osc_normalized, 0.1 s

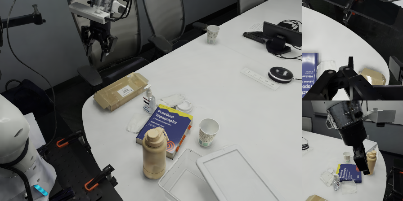R 380 185 402, -38 -5 -92, -35 93 9, 60. Camera 55 -498 888, 47 54 -70, 75 -66 0

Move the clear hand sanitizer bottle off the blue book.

[0.061, -0.003, -0.060, -0.024, 0.015, 0.069, -0.37]
